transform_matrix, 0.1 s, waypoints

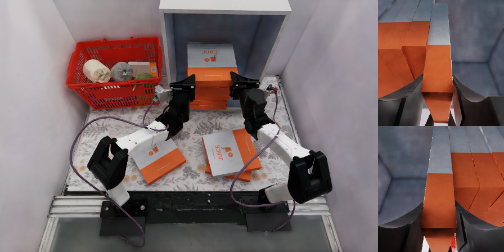R 452 -171 321, 100 2 0, 0 0 -100, 35. L 441 3 321, 100 -4 -1, 1 -1 100, 36. Camera -168 29 962, 52 -1 -86, -3 -100 0
right matrix: 0.020 0.001 1.000 0.452 -1.000 -0.002 0.020 -0.171 0.002 -1.000 0.001 0.321; gripper: 0.035
left matrix: 0.037 0.011 0.999 0.441 0.999 -0.006 -0.036 0.003 0.005 1.000 -0.011 0.321; gripper: 0.036

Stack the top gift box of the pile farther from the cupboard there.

right matrix: 0.063 0.006 0.998 0.449 -0.998 0.004 0.063 -0.165 -0.004 -1.000 0.006 0.322; gripper: 0.000
left matrix: 0.023 -0.001 1.000 0.444 1.000 -0.003 -0.023 0.008 0.003 1.000 0.001 0.322; gripper: 0.000
